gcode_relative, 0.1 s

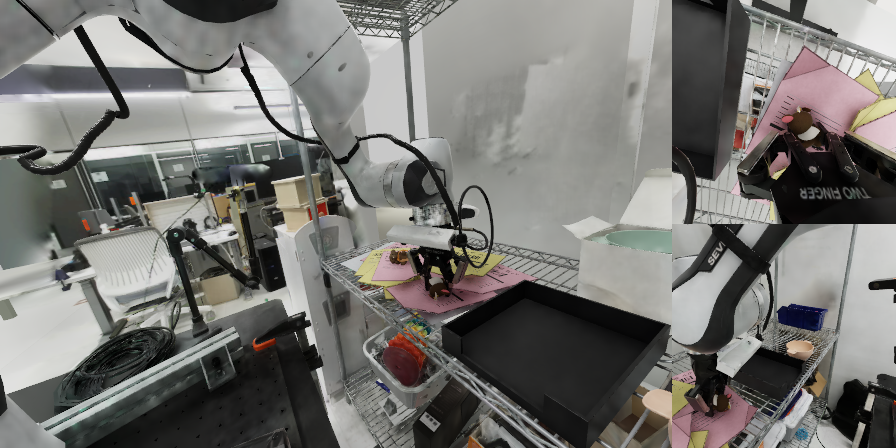R 685 142 20, 0 0 -100, -35 93 0, 45. Camera 308 -266 342, 32 92 -23, 92 -36 -16

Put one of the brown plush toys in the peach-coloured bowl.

G91 G1 X0.1 Y-0.2 Z2.4 A0.0 B0.0 C0.0 S5.8
